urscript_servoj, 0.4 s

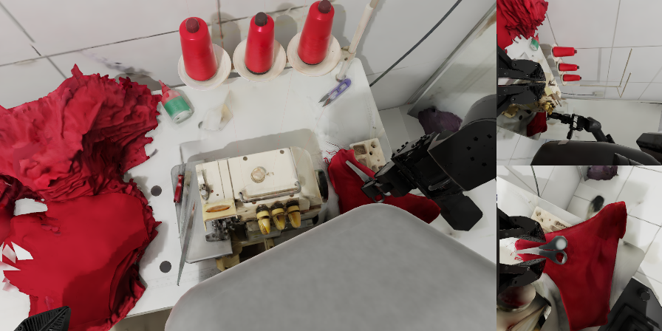R joints -107 -70 135 -125 69 -44 35, 299 -283 68, 15 6 -99, -52 85 -3, 30. L joints 72 5 53 -135 49 -12 -79, 148 291 324, 64 -76 -9, -77 -64 0, 0. Camera 148 31 856, 29 -6 -95, -19 -98 0
servoj([-1.8713, -1.2207, 2.3574, -2.1854, 1.2109, -0.7677, 0.6136]) # right
rq_move(172) # right
servoj([1.2544, 0.0844, 0.9238, -2.3608, 0.8467, -0.2140, -1.3782]) # left
rq_move(255) # left

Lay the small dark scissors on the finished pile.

servoj([-1.9060, -1.3495, 2.4285, -2.3132, 1.2935, -0.7737, 0.6160]) # right
rq_move(189) # right
